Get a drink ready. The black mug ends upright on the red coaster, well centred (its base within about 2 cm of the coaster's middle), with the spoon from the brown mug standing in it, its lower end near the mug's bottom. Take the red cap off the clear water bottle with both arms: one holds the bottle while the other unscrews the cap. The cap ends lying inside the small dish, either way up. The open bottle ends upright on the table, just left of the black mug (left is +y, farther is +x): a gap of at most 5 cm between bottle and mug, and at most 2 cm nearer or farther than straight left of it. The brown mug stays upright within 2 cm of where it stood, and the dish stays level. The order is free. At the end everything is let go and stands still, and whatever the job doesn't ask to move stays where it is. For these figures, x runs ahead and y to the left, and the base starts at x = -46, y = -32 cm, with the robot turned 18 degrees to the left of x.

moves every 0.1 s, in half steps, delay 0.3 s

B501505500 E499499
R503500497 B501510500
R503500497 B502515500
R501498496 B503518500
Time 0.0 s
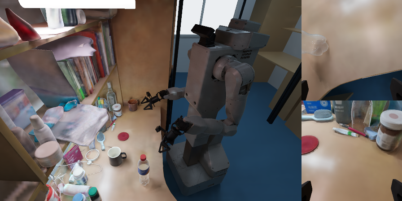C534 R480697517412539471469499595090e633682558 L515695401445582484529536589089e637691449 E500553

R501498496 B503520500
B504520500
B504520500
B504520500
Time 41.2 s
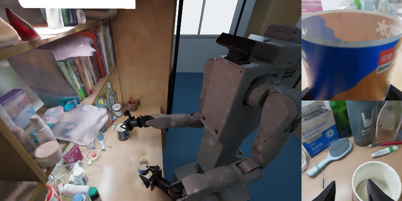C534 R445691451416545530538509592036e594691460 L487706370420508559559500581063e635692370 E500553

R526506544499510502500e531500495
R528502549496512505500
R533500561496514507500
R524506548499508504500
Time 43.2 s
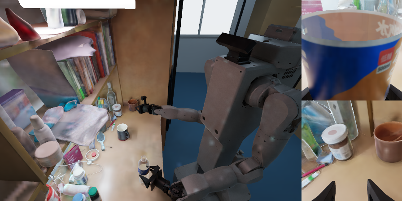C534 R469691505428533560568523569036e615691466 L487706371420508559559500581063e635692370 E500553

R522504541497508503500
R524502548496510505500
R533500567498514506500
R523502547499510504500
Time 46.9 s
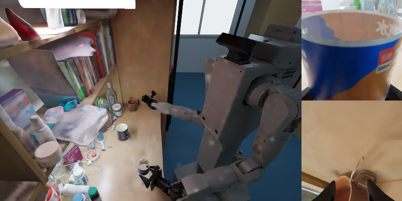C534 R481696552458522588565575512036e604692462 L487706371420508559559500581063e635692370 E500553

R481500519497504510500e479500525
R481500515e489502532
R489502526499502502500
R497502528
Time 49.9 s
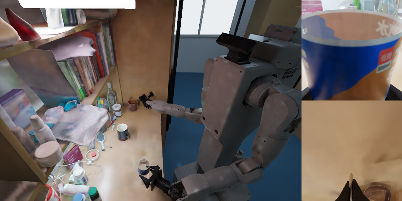C534 R476700564466524591553585497003e594692472 L487706370420508559559500581063e635692370 E500553

R492382474503490503498e481498473
R481428450503480503498e496498461
R472472430499474504498
R475504429497474501498
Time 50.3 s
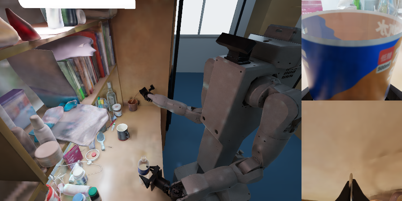C534 R477679562464523590553585499003e594692472 L487706370420508559559500581063e635692370 E500553

R484508438499476497498
R482498438500474500498
R479492441501474503498
R478496438501474503498
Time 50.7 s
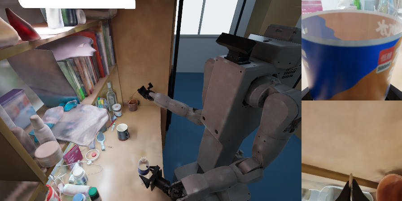C534 R471674549448523582552585508003e596692468 L487706370420508559559500581063e635692370 E500553

R479498434500474500498
R482498439500476500498e529500528
R479496436502474501498e526500536
R476494438504472501498
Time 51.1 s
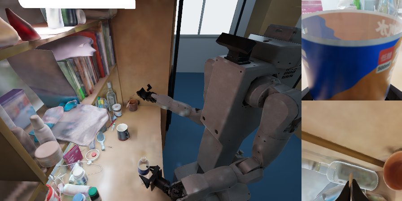C534 R467673538435523573549586517003e601692469 L487706370420508559559500581063e635692370 E500553

R482490452502476501498
R479492443500476500498
R474490431501472503498e512498535
R476490438501474503498e510498541
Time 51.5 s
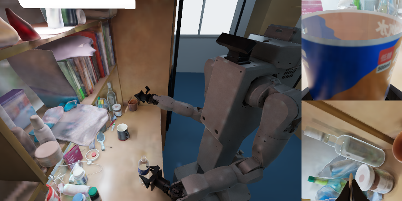C534 R463674525423523560546585525003e606692473 L487706370420508559559500581063e635692370 E500553

R480492445504474501498
R478492444502474501498
R477492440501474503498
R477492440501476503498
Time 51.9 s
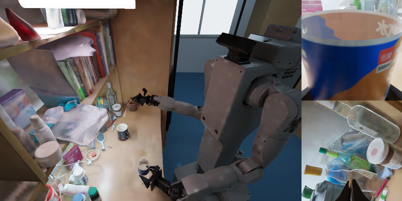C534 R458673512414524544540586533003e608692478 L487706370420508559559500581063e635692370 E500553

R481492450501480503498
R483492456500482500498
R485492463499484502498
R487492475501490503498
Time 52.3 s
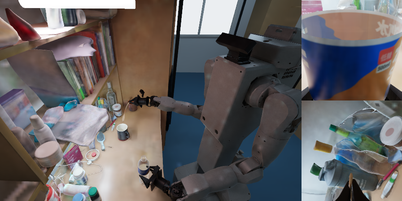C534 R454673500407523529534586539002e608692481 L487706370420508559559500581063e635692370 E500553

R490492480501492503498
R492492480500492500498
R491492482499492502498
R490492484501492503498
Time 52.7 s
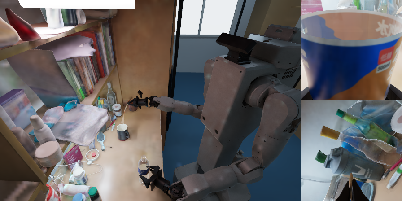C534 R451673494405523521530585543002e607692483 L487706370420508559559500581063e635692370 E500553

R491492482501492503498
R491494482499494502498
R492492485499494502498
R493492489
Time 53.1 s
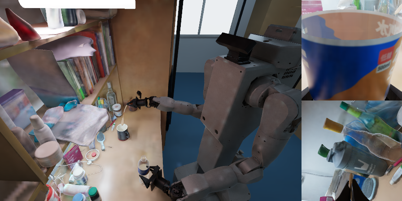C534 R450672491404523516528585544002e606692484 L487706370420508559559500581063e635692370 E500553

R496492494
R496492499
R496492499
R496492499
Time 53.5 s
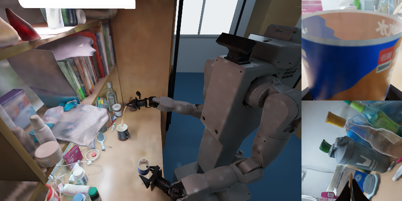C534 R450672489404523513527585545002e606692485 L487706370420508559559500581063e635692370 E500553

R498494499
hold
hold
hold
R498530493
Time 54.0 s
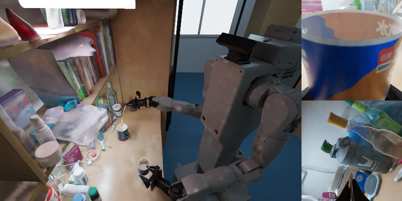C534 R449672489403522513526586545002e605692485 L487706370420508559559500581063e635692370 E500553

R495558488
R497560489
R501564492
R499564489
R498564487
R500562487
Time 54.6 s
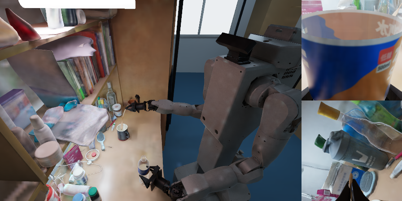C534 R448680486403522512525586545002e606692484 L487706370420508559559500581063e635692370 E500553

R502536494
R501526496
R499524496
R500528494
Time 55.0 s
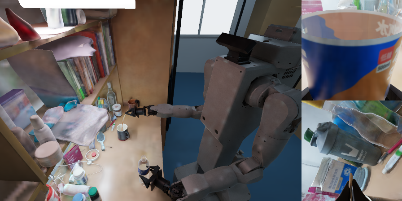C534 R447691484403523512526585545002e607692482 L487706370420508559559500581063e635692370 E500553

R502528492
R502520494
R501518496
R501518496
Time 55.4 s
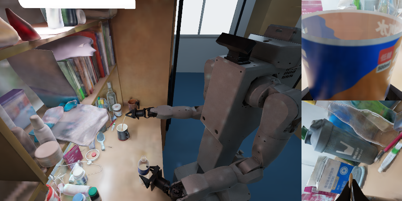C534 R447695484403522512526585545002e608692482 L487706370420508559559500581063e635692370 E500553

R501518496
R501516496
R501508498
R501504498
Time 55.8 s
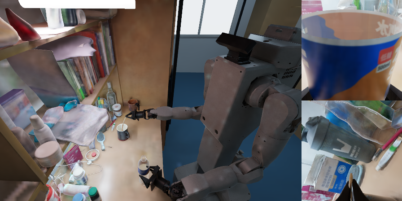C534 R447698483403522512525585545002e608692481 L487706370420508559559500581063e635692370 E500553

hold
hold
hold
hold
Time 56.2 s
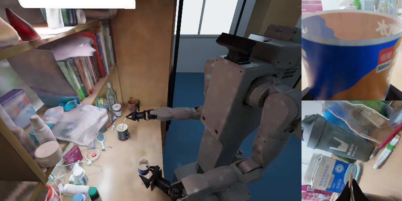C534 R447700483403523512526585545002e608692481 L487706370420508559559500581063e635692370 E500553

hold
R501500498500500500536
R501500498500500500536
R500500500500500500527
R500500500500500500507
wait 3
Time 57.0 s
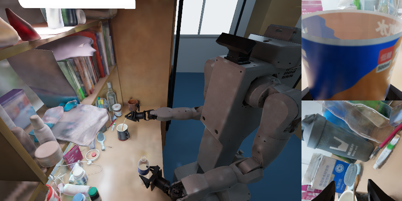C534 R447700483403523512526585545037e608692481 L487706370420508559559500581063e635692370 E500553

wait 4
R527492496 L489480515500504500490
R555486493 L479460531
R568478497 L464466551500508500490
R565480507 L454472563501512504490
R557470512 L449486565501512503490e447496493
R539476511e536492524 L465494541500508500490e466498487
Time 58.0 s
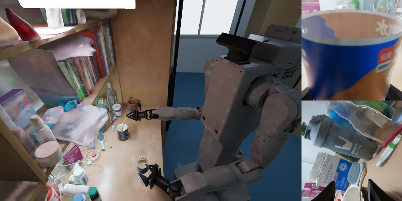C534 R452696481403521512524586545037e613692481 L485704374421510560561500579063e633692370 E500553

R529476509e525492527 L469494538499506502490
R525478512 L462498540499506502490
R526466517 L454498557500510500490
R518476514 L466490548499508502490e461494491
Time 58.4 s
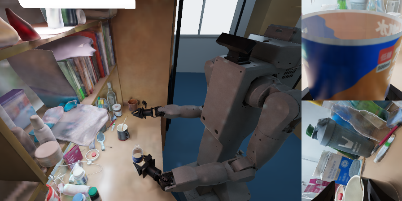C534 R462691483403522513525586545037e622690483 L478701387426509567567500574063e624692371 E500553

R509492505 L464484545501508503490e461492490
L460492546501508503490
L452500550500510500490
L466492540499506502490
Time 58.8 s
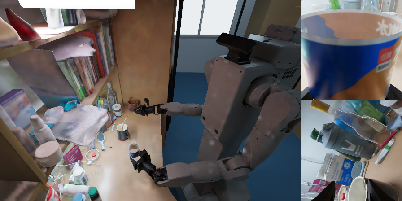C534 R465686485403521513525586545037e626689485 L471701397430509571571500570063e617691371 E500553

Re499498515 L466486552499508502490e458488495
Re499498516 L461488555501510503490e448486492
L454496559499512502490
L461490529
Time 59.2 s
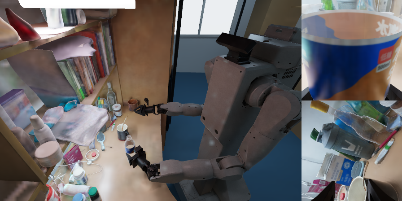C534 R466686485403522513525586545037e626689486 L465702405433509574574500567063e608689371 E500553

L464486541501506503490
L462488559501510503490e446478499
L456498570500512500490e433472499
L464488541499508502490
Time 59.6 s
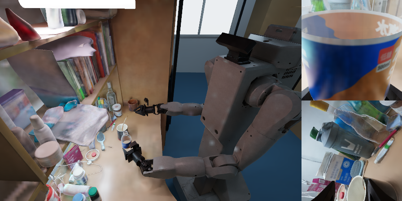C534 R466686485403522512525585545037e626689487 L457701414438509578578501562063e598685371 E500553

L458482531501504503490
L461486544501506503490
L463496549500508500490e442468504
L471488551502508501490e448470498
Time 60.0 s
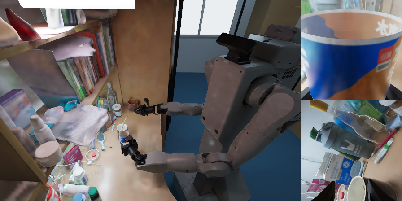C534 R466686485403522513526585545037e626689487 L452702425443509582582500557063e590682372 E500553

L474484527
L475496505501500503490
L484508510
L490516511500502500490
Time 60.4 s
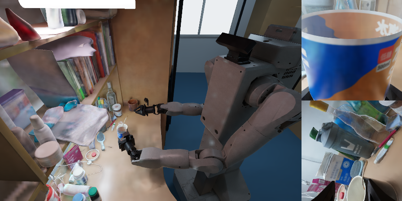C534 R466686485403522513526585545037e626689487 L447702435448509585585499552063e581677373 E500553

L493508517e478486489
L491502514e478484484
L488500505499502502490
L483500493
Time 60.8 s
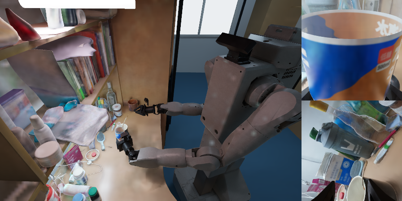C534 R466686485403522513526585545037e626689487 L444705436448509585585499552063e577674374 E500553

L487504500
L493502502
L498500506e492494493
Le495496490
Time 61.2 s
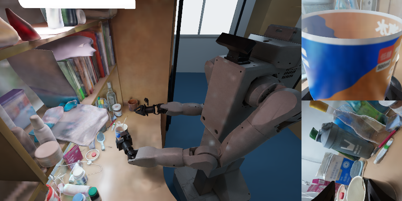C534 R466686485403522513526585545037e626689487 L442706437449509586586500551063e573672373 E500553

hold
L496498492
L496498492
hold
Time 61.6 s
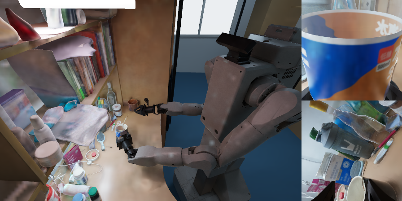C534 R466686485403522513526585545037e626689487 L443706440450508586587499550063e572671373 E500553

hold
hold
L500500500500502500528
L500500500500502500528
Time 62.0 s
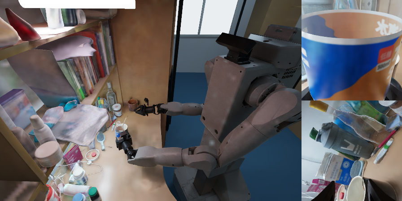C534 R466686485403522513526585545037e626689487 L442706439450508586586500551063e572671372 E500553

L500498500500500500525
L501498503500500500507
hold
L502504501
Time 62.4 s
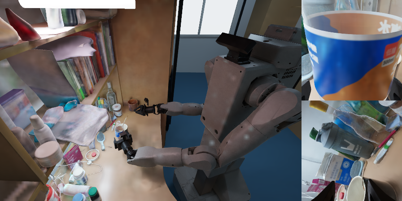C534 R466686485403522513526585545037e626689487 L442706438449508586586500551086e572671372 E500553

L502504501
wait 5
L516496476
L531492449
L524498451
L525504443
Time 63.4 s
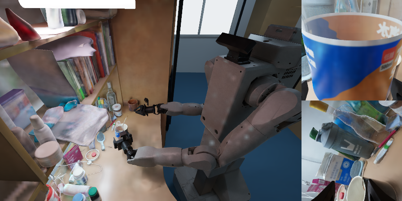C534 R466686485403522513526585545037e626689487 L442705438450508586586500551089e573671371 E500553

L527498443
L531486449
L524494451
L514498469e516506469
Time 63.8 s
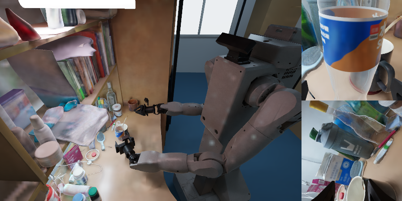C534 R466686486403522513526585545037e626689487 L447705429450509586586500551089e579676364 E500553

L512498476
L511494478
L507490477
L507492479
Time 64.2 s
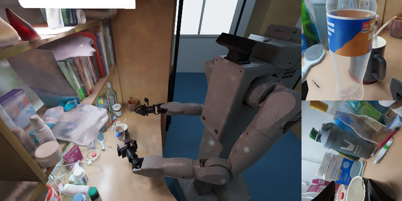C534 R466686486403522513526585545037e626689487 L452704422450509586586500550089e585678358 E500553

L507498479
L508500482
L507496483
L507494483
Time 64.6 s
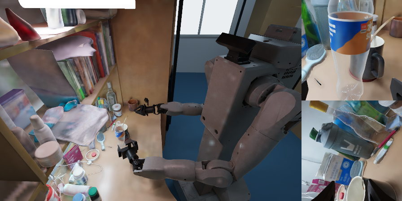C534 R466686486403522513526585545037e626689487 L453702419450509586586500551089e586679355 E500553

L504494487
L501498492
L499496496
L499496497
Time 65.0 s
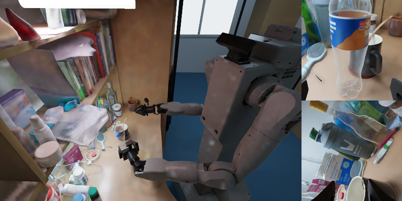C534 R466686486403522513526585545037e626689487 L455702417450509586586500550089e588680353 E500553

L499496497
L499496497
hold
hold
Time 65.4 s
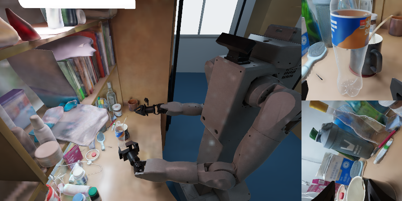C534 R466686486403522513526585545037e626689487 L455702416450509586586500551089e588680353 E500553

hold
hold
hold
hold
